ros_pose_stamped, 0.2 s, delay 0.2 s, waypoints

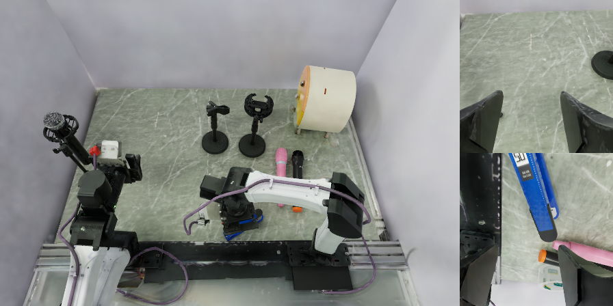R 96 -71 114, -3 -5 -100, 98 20 -4, 68. L 235 292 248, 99 -4 -15, -4 -100 -1, 63. Camera -183 7 961, 52 -2 -86, -1 -100 2
right_pose: {position: {x: 0.0962, y: -0.0706, z: 0.1139}, orientation: {x: 0.631, y: 0.775, z: -0.028, w: 0.003}}
right_gripper: {position: 0.0676}
left_pose: {position: {x: 0.2352, y: 0.2917, z: 0.2485}, orientation: {x: 0.758, y: -0.017, z: 0.652, w: 0.011}}
left_gripper: {position: 0.0629}

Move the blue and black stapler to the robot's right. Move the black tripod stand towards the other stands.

right_pose: {position: {x: 0.0829, y: -0.0538, z: 0.1159}, orientation: {x: 0.491, y: 0.871, z: -0.009, w: 0.000}}
right_gripper: {position: 0.0685}
left_pose: {position: {x: 0.1793, y: 0.3923, z: 0.2486}, orientation: {x: 0.780, y: 0.174, z: 0.586, w: -0.136}}
left_gripper: {position: 0.0635}
